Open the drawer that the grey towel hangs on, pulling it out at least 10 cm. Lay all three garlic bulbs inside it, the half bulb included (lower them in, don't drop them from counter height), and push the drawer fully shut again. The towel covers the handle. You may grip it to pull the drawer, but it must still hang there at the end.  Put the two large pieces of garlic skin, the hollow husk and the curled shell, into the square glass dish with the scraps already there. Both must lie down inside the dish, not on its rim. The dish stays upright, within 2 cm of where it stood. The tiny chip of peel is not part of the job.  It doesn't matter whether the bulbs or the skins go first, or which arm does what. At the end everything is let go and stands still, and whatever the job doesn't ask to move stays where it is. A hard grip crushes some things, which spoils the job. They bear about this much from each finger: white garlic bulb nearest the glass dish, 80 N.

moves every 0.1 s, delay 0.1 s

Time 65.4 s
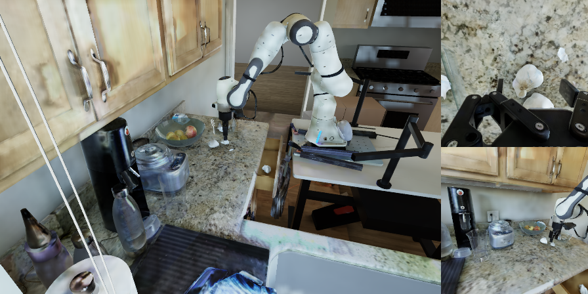C531 R507680568503600501498501400081e585531553

R490524502499498503500
R490516502499499504500
R490510502499499504500
R491508501499499504500
R492507501499499504500
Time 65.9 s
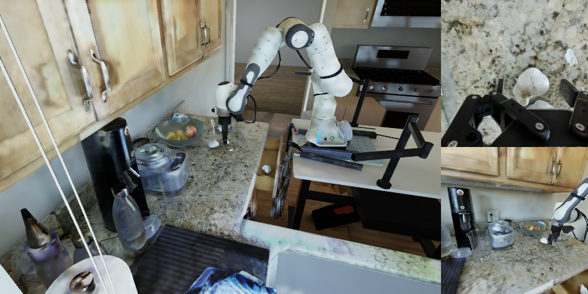C531 R507685568503600501498501400081e582534553

R493507501499499504500
R495507502
R497506502
R498503501
hold
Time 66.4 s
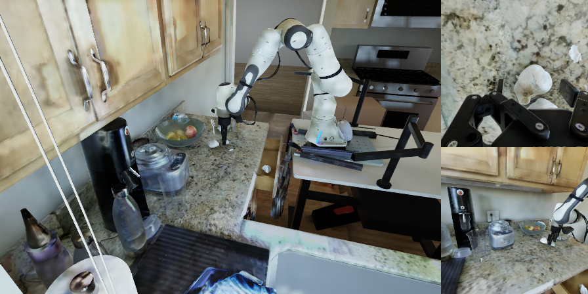C531 R505687569500600500499500400081e581535553

hold
hold
hold
hold
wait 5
R502499500500500499460
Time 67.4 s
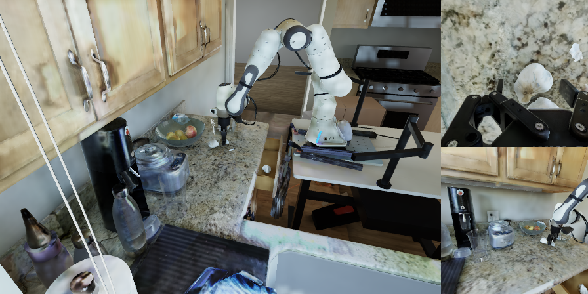C531 R504687569500600500499500400081e580535553

R502499500500500499460
R502499500500500499460
R502499500500500499460
R502499500500500499460
R502499500500500499460
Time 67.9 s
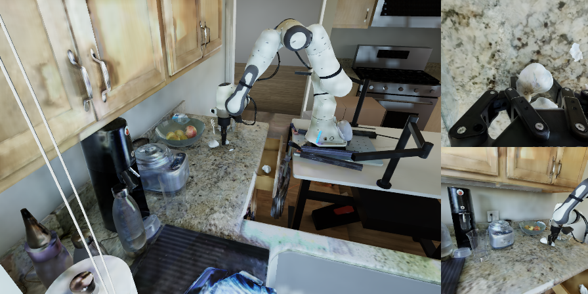C531 R504687569500600500499500400048e580535553

R502499500500500499460
R502499500500500499460
R502499500500500499460
hold
hold
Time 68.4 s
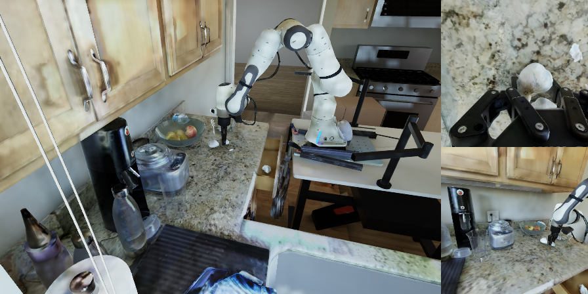C531 R505687569500600500499500400048e580535553

hold
hold
hold
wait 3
R499486500
R499473500
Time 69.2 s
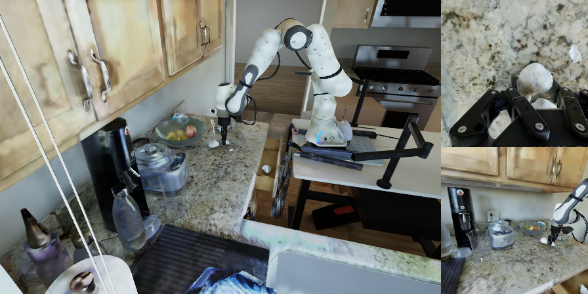C531 R505686569501600500500500400048e582534553

R509451500499501500490
R520435499
R548443499494504499490
R573458498491506498490
R591478498488508497490
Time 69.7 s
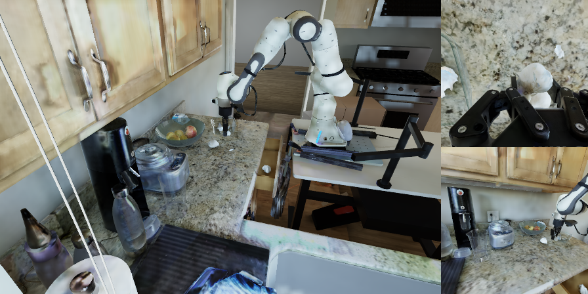C531 R511669569502600497498497400048e594524555

R599490498487508497490
R599495498487507497490
R597495500487507498490
R593495500487507499490
R591495500486507500490
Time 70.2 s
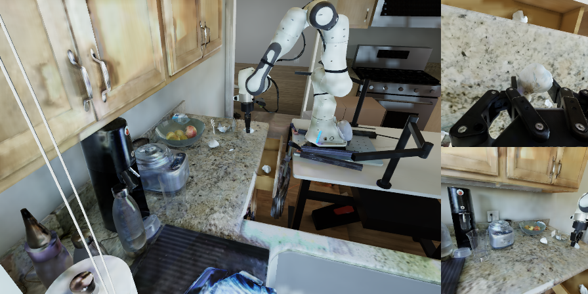C531 R547668570509598482487483402048e612514562

R580504499488507501490
R569512500489507503490
R550523501495506506490
R535533505501504508490
R522542511507503509490
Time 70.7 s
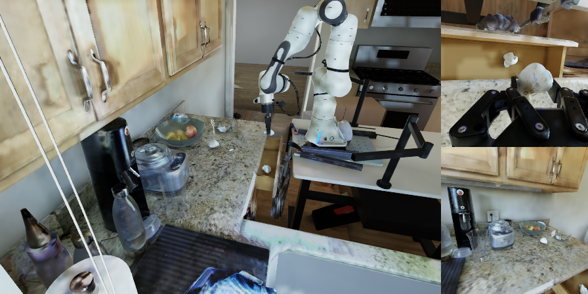C531 R572673567505594466479468408048e620512565

R516550514510502507490
R512557518512501505490
R510561520513500504490
R507562522513499503490
R506562523513499502490
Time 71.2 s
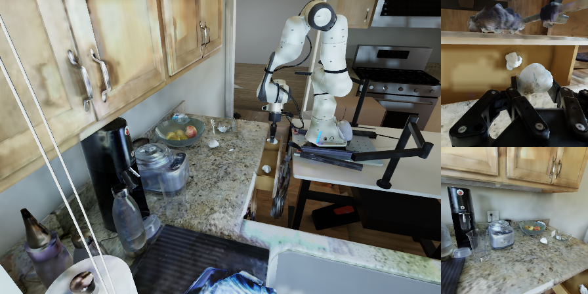C531 R576686566492595469478468408048e605517560

R503557521511499501490
R501553517508499501490
R500549515507499500490
R500547514506500501490
R501545514506500501490
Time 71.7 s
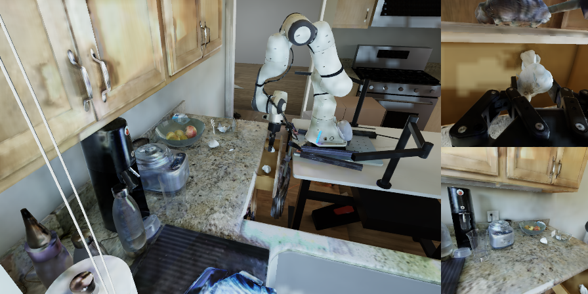C531 R574703569486596476479474406048e583532554

R503544514506500501490
R505542514505500499490
R507540513505500498490
R509537512505500498490
R510535511505500498490
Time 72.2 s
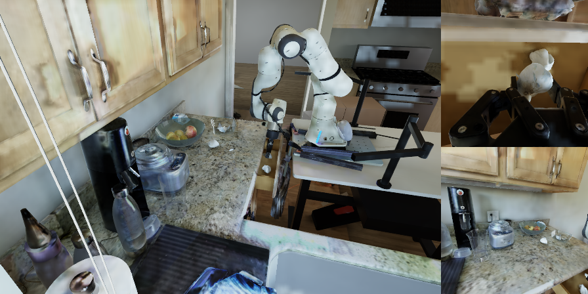C531 R572714570483596478479475406048e574544551

R512532509504500497490
R513530509504500497490
R514529508504500497490
R514528507504500497490
R514523506503499497490
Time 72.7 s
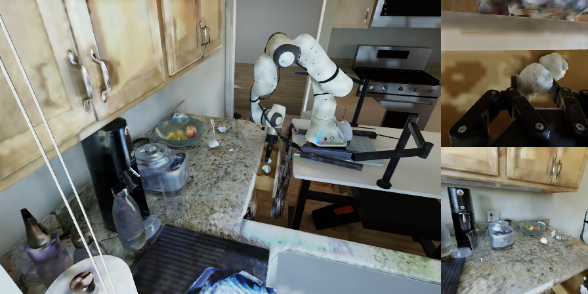C531 R572722571483596479479475405048e569552549

R514518506503499497490
R512513506503500498490
R510510505503500498490
R510508505503500498490
R510508505503500498490
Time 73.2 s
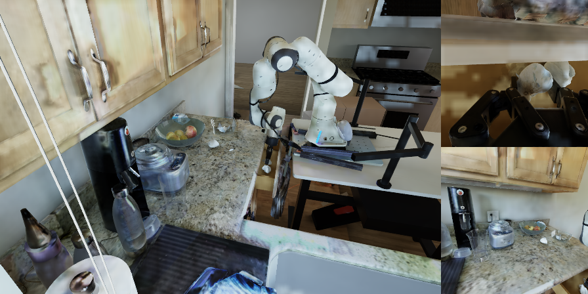C531 R573725571484596479480476405048e567556548

R510507505503500498490
R509506504502500498490
R506503503
R503501503
R500499502
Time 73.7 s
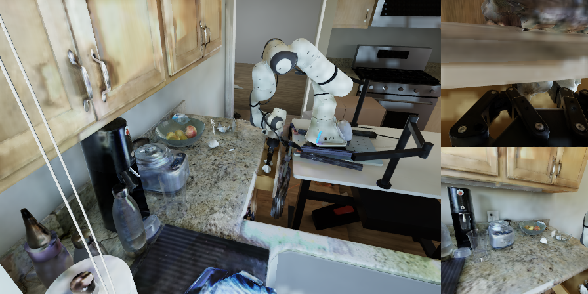C531 R576727572486597480479478405047e566558548

R499498502
R499498501
R499498500
R499498500
R499497500
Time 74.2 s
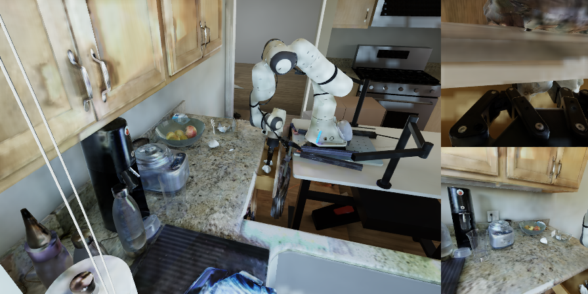C531 R576727572486597481479478405047e566558548

R499497499
R499497499
R499497499
R500498499
R500498499
R501498499
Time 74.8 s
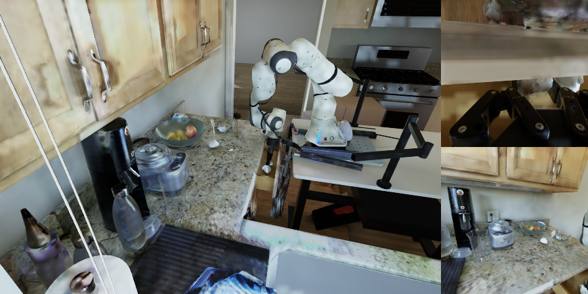C531 R575727573486597481479478405047e566558549

R502499499
R502499499
R502499499
R502499500500500500514
R501499500500500500512
R500500500500500500512
R500500500500500500506
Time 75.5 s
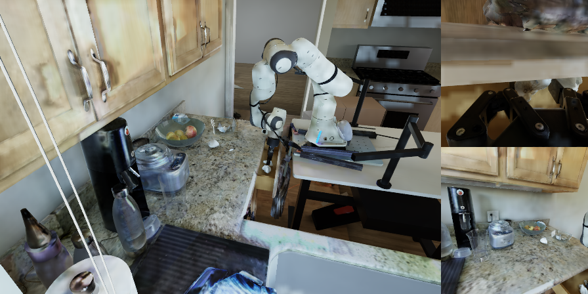C531 R576726572486597481479478405060e566557549

hold
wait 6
R501489500
R502478499
R502465499
R502456499
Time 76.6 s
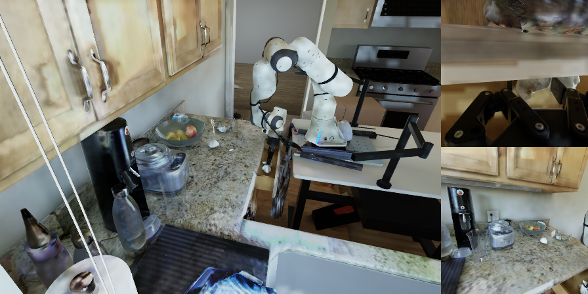C531 R576724572486597481479479405060e569553549

R502448498499499499500
R502443497498500497500
R502440495497500496500
R501438494497500495500
R498436494495500494500
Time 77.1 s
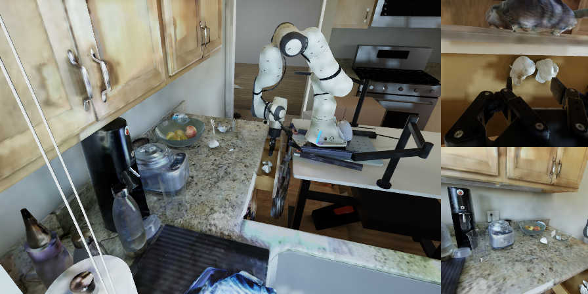C531 R578706572491598481481479404060e581536553

R496434494494501494500
R493432493494501494500
R493431493494501495500
R489432492493501494500
R486432491492502493500e600462534
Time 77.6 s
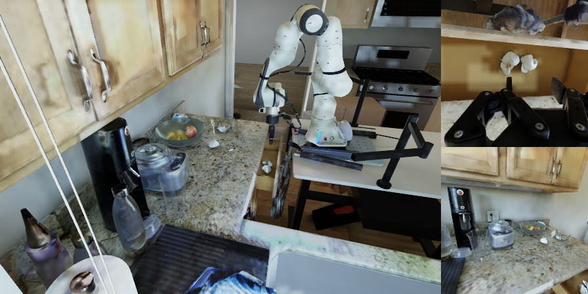C531 R575685572502597475483476405060e603519560

R472438489495501496500e584473527
R460443487497501497500e566482519
R441457486503500501508
R428473486506499503508
R420489487509497503510
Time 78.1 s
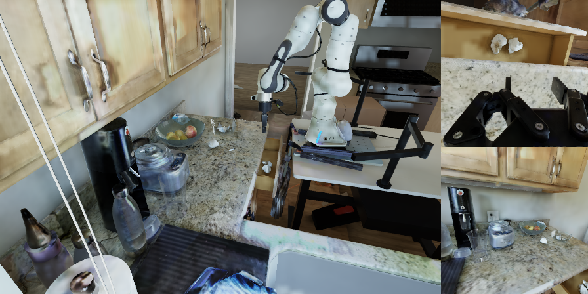C531 R561667570501597475485475404065e623511566

R415501488511496502505
R411510491513496502510
R408516493515497502505
R406518494515497503509
R405519494515497503500
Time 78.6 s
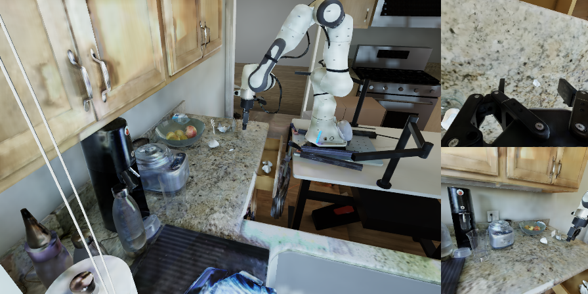C531 R527662565491599487493487401078e612515560

R407518494514497504509
R409518494514497504500
R425518496512498503505
R440517498510499501500
R462516500508500500500
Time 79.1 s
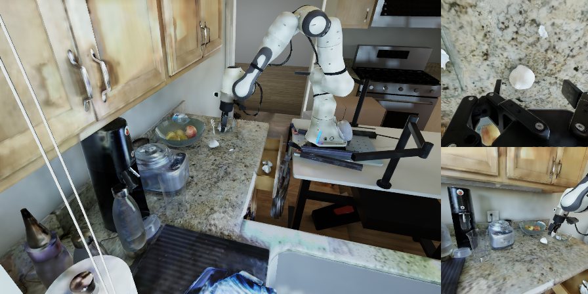C531 R498663562484599499499499400088e596522552

R478514501506500499500
R489512501504501498500
R494510500503501498500
R496509500503501498500
R497509499503501498500
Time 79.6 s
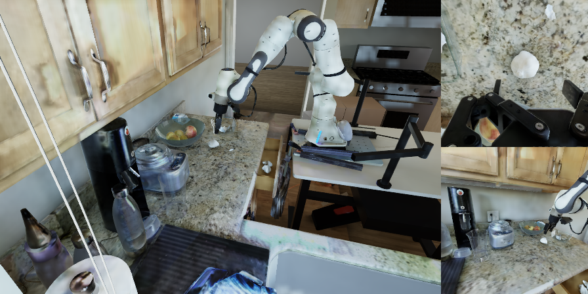C531 R493664563483598502500502400088e591526550

R497509498502501498500
R498508498
R499505499
hold
R501499501
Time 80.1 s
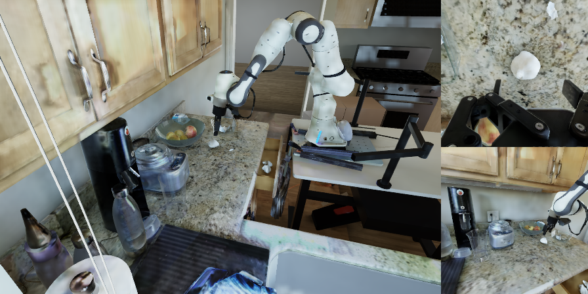C531 R492667563484599505499505400088e589528548

R502497500
R502497500
R503498499
R503498499
R503498499
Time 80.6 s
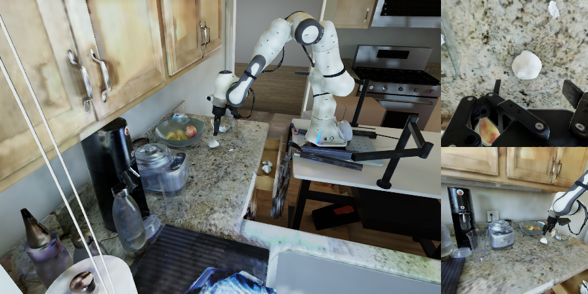C531 R492667563485599505499505400088e589528548

R502497499
R502497499
R502498499
R502498500
R502500500
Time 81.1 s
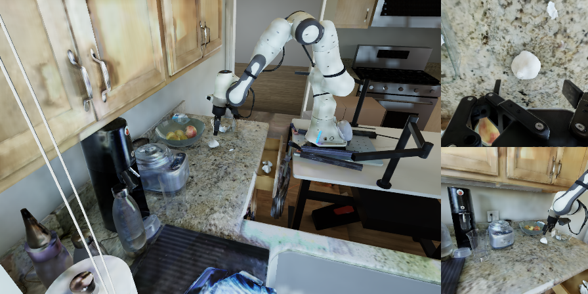C531 R492666563485599504499504400088e589528548

R502500500
R502501500
R502501500
hold
hold
hold
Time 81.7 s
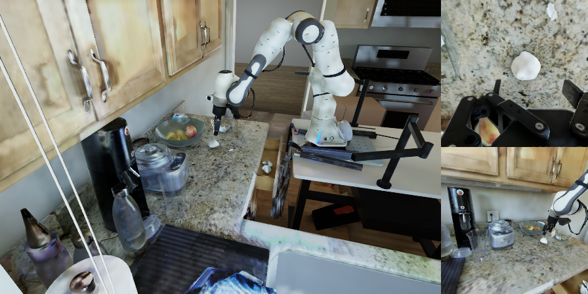C531 R493667563485599504499504400088e589528548

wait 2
R498510500499507501500
R496521501498513501500
R493533501498516501500
R489543502498516502500
R485547502499512502500
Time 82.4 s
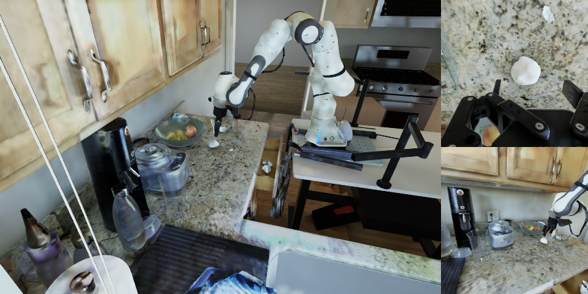C531 R494671563487599503489502401088e587530548

R482547503500508502500
R481542503500505503500
R480536503500504503500
R482526502500503503500
R484517502500502503500
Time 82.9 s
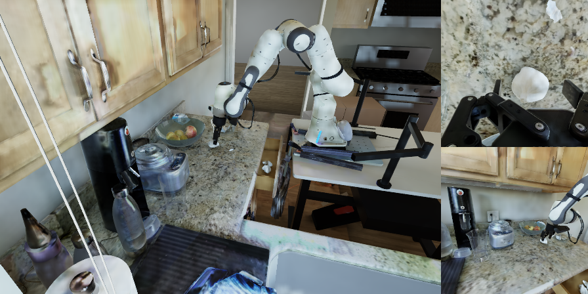C531 R493683563487599504483501401088e581536547

R486511502500502503500
R487508501500502503500
R488508501500501503500
R489508501501501503500
R491508502
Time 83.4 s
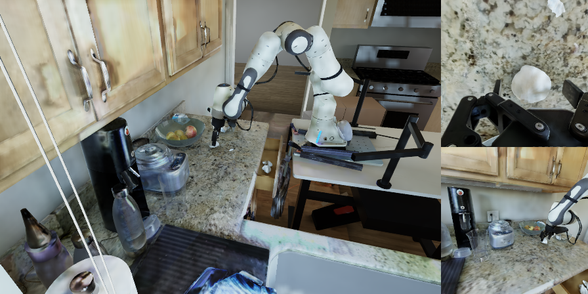C531 R491684563486599504482501402088e579538547

R494507502
R497504501
R498501500
hold
R501497499
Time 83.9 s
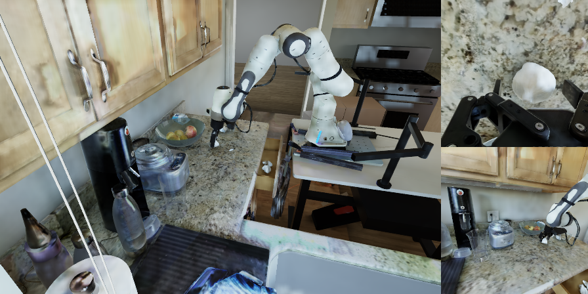C531 R489687564484599505482502402088e577541546

R501498499
R502498499
R502498499
R502498499
R502498500
R502498500
R502498501
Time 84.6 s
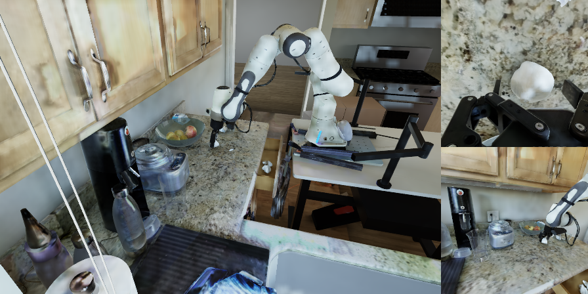C531 R489687563484599505482502402088e577541546

R502498501
R502498501500501500460
R502498500500501500460
R503499500499500499460
R503499500499500499460
R503500500500500499460
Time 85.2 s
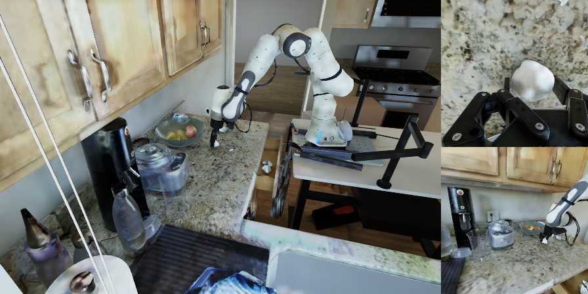C531 R489686563484599505482502402057e577541546

R503500500500500499460
R502500500500500499460
R501500500500500499460
hold
hold
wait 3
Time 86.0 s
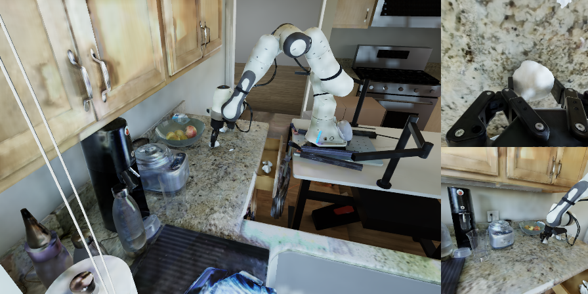C531 R489686564485599505482502402056e577541546

hold
hold
hold
R501487499
R503474498
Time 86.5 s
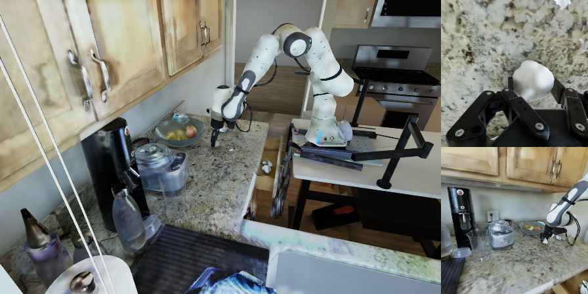C531 R490686563485599504482502402056e579539546

R514453499
R525437499499501500490
R550444503495501498490
R572457506491501496490
R588475512489500494490
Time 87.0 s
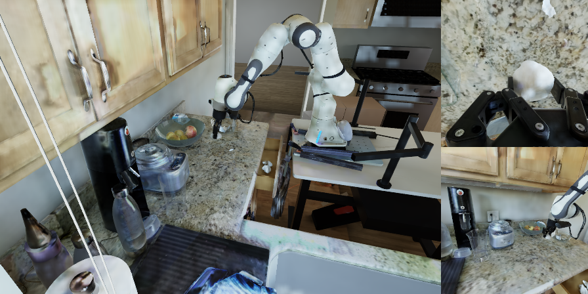C531 R498670564487599502481500402056e589529548

R594487516488499494490
R593492516488499495490
R590493515487498496490
R587492512487498496490
R585491512487499497490
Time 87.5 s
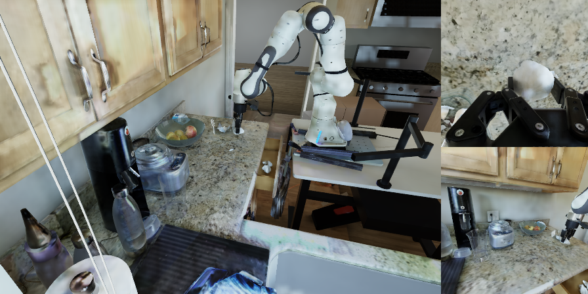C531 R532669571499599488481488403056e606517559

R584490513488499497490
R583490514488500498490
R580495514488500498490
R576501515488499498490
R560512514492499501490
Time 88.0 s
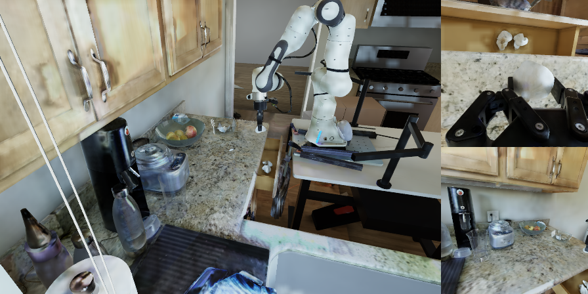C531 R565669575507596473479475406056e620512567

R545521514497499504490
R528531512502500507490
R517540515506500508490
R511548519510500507490
R509555522512498505490
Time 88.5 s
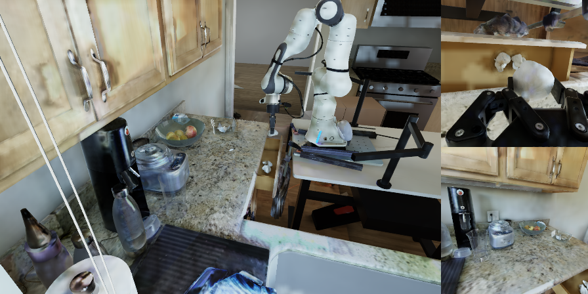C531 R578677575498594465479466408056e617513567

R507558524514498504490
R505561525514497503490
R504558528514498502490
R504555529513498501490
R502550530513499500490
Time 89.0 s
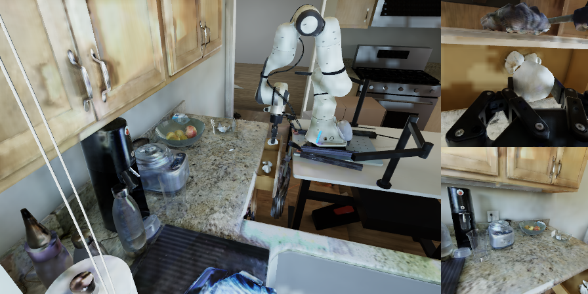C531 R580694577490597476482474405056e593524560

R500546528513499500490
R500544527513499499490
R500542525513499499490
R502542522512499498490
R503541520511499498490
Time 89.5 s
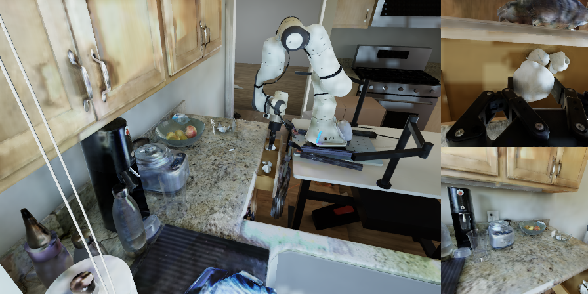C531 R578706583487598487481485403056e579537555

R505540518509499497490
R507538516507499497490
R508535515506499497490
R509533513505500497490
R510530512504500497490
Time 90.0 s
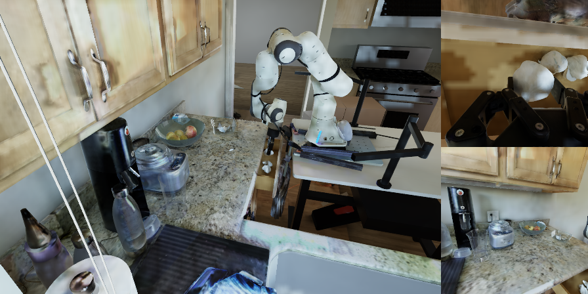C531 R577717585487599491482489402056e571549551

R510529510504500498490
R511527509504499498490
R512527507504499497490
R512521507504499497490
R511516506503500497490
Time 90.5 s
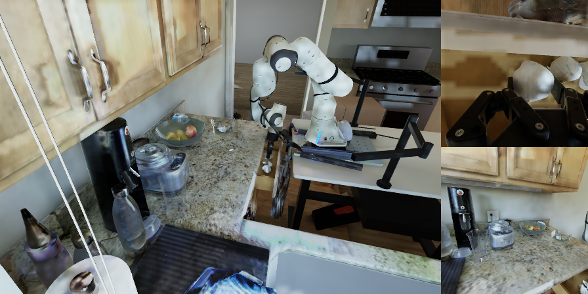C531 R577723586487599492482490402056e567556549

R510512506503500497490
R510509505503500498490
R510508505503500498490
R510507505503500498490
R509506504502500498490
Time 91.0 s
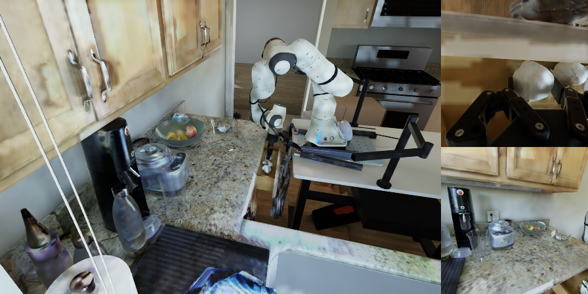C531 R578725587488599493482491402056e566559549

R507505504
R504503503
R501501503
R500499502
R499498502
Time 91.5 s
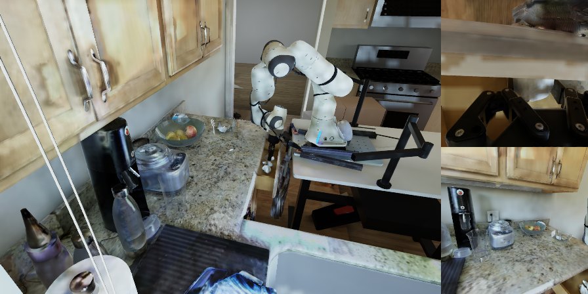C531 R580727587489599494482492402056e565561548

R500498501
R500498501
R500498500
R499498499
R499498499
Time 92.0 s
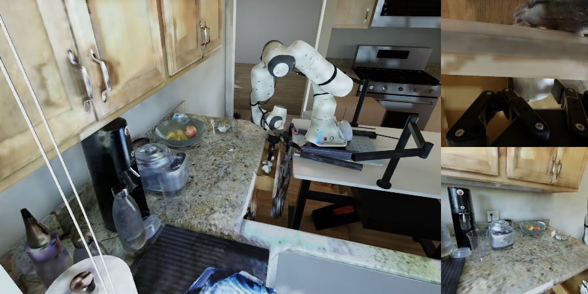C531 R580727588489599495482493402056e565561549

R499498499
R499497499
R499497499500500500514
R499498499500500500512
R500498499500500500512
R501499499500500500505
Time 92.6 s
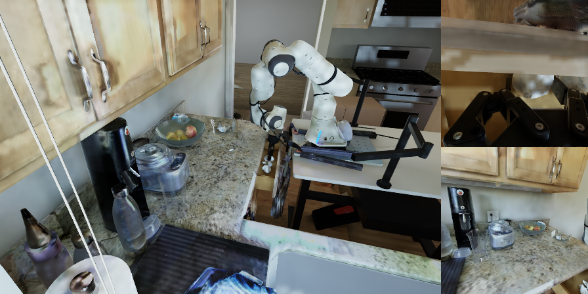C531 R579727588489599495482493402069e565560549

R502499499
R502500499
R502500499
hold
hold
hold
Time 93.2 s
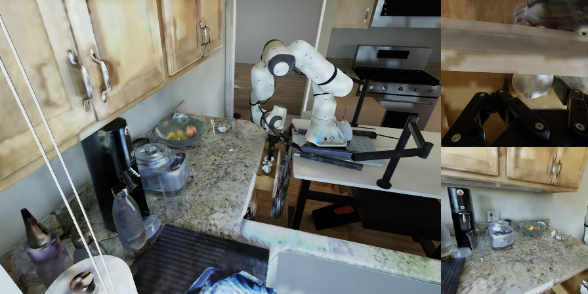C531 R580726588489599495482493402068e566559549

hold
R501488499499501500500
R502477499
R503465498498502499500
R502456498498503499500
R501450495496503498487
R500447490494503498487
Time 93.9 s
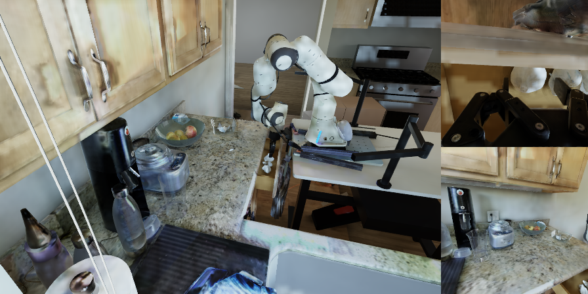C531 R581717587491599495481493402065e570550551

R501446484492503498471
R502446480491504498480
R511454472489503496461
R519463465488502495470
R527477462487501493464
